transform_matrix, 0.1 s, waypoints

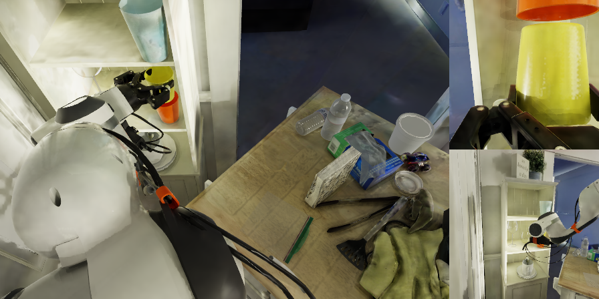R 765 52 414, 72 -67 -16, 68 73 2, 74. Camera 135 -20 922, 58 -9 -81, -16 -99 0
matrix: -0.105 0.685 0.721 0.765 0.128 0.728 -0.673 0.052 -0.986 0.021 -0.164 0.414; gripper: 0.074

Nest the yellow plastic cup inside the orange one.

matrix: -0.121 0.691 0.712 0.775 0.127 0.723 -0.679 0.050 -0.984 0.008 -0.176 0.378; gripper: 0.055
